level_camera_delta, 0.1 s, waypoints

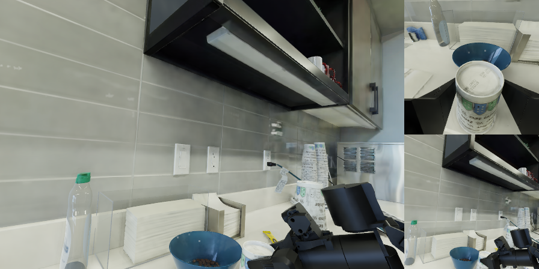R 125 201 398, -76 35 54, 58 1 81, 61. Camera 298, 0 -8 100, 100 -6 0

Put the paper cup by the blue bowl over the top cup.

R502489498500500500498
